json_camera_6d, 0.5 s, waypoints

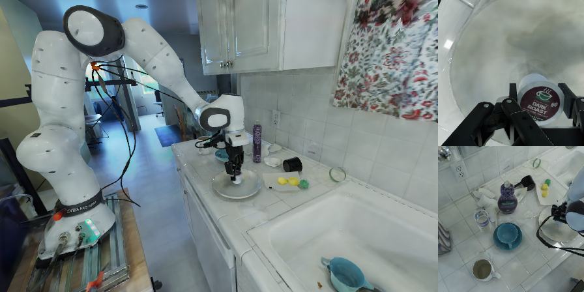R 74 130 780, 8 93 36, 50 -35 79, 50. Camera 486, -7 -92 -38
{"arm": {"position": [0.074, 0.130, 0.780], "rotation": [-0.860, -0.119, 0.495, 0.503, -0.351, 0.790], "gripper": 0.050}}

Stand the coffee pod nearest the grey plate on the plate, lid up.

{"arm": {"position": [0.079, 0.148, 0.789], "rotation": [-0.861, -0.139, 0.490, 0.504, -0.363, 0.784], "gripper": 0.010}}
